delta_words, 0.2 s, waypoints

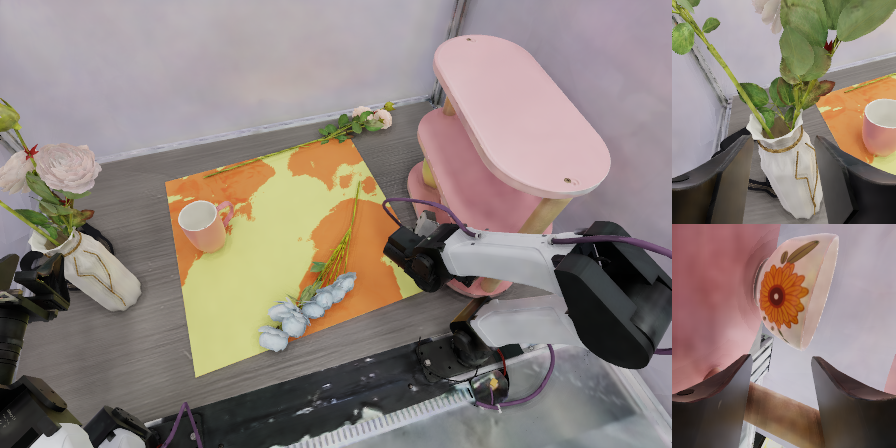R 310 647 371, 69 40 60, 30 -92 27, 50. L -433 451 252, -14 -10 98, 97 20 16, 49. Camera 736, 0 82 57, 100 0 0

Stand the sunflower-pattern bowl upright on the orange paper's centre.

R right 5 down 5 away 18 tipaway 1 ccw 1 tipleft 1 L right 0 tipaway 0 open 1
